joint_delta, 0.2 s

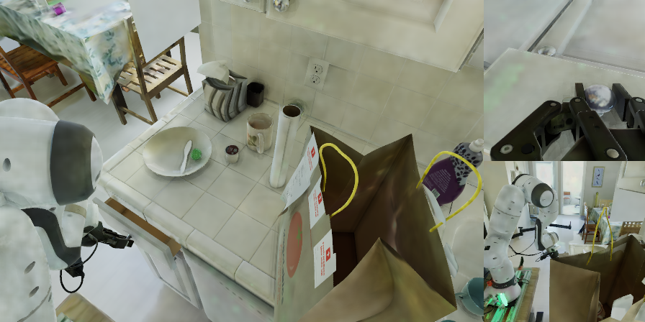R joints 15 27 33 -143 -84 134 122, 320 263 -142, 43 -31 -85, 4 94 -33, 33. Camera 138 -263 756, 55 33 -76, 52 -85 1

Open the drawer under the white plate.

R515474558437585526525467
